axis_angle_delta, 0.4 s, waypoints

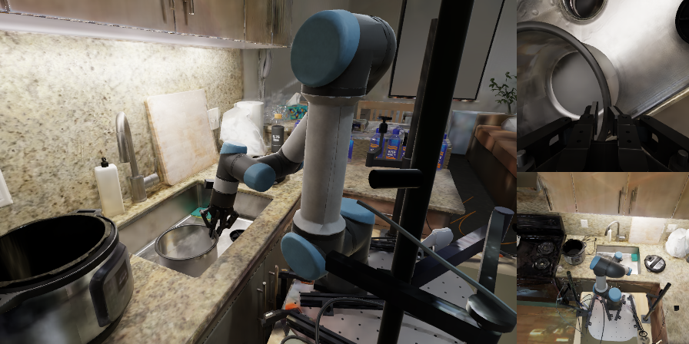R 404 5 141, 19 17 -97, -68 -68 -26, 10. Camera -6 681 661, 33 -87 -37, -93 -36 0

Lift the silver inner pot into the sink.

position: -0.3 -0.3 1.2; rotation: -0.58 -0.81 0.01 0.2; gripper: 4.5
